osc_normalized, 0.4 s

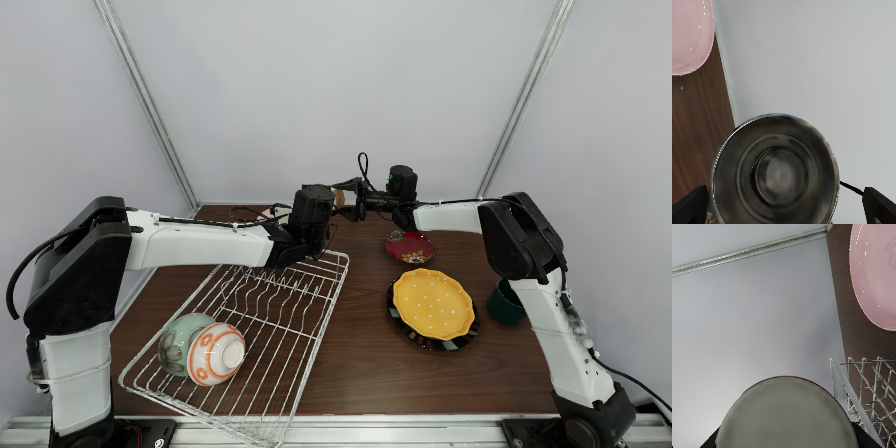R 499 6 197, 18 98 -2, -21 2 -98, 64. L 440 50 218, 98 -3 -20, 19 -4 98, 92. Camera -87 6 582, 77 0 -63, 0 -100 0

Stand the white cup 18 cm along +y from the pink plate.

[-0.001, 0.001, -0.001, 0.000, 0.000, 0.000, 0.49, 0.087, -0.004, -0.018, -0.008, -0.004, 0.004, -1.00]
